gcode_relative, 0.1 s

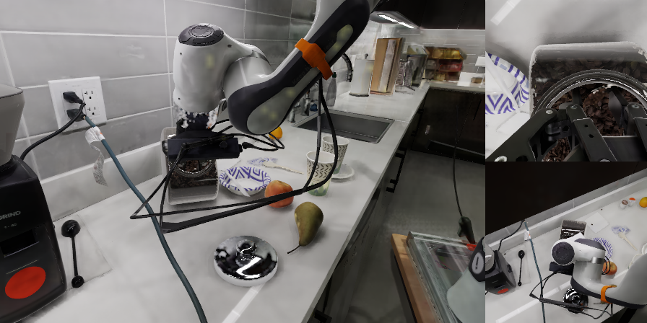R 648 -96 114, 27 -39 -88, 85 52 3, 34. Camera 363 493 413, 23 -89 -40, -96 -27 3

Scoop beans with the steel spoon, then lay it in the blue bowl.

G91 G1 X0.0 Y0.0 Z0.0 A0.0 B0.0 C0.0 S29.9
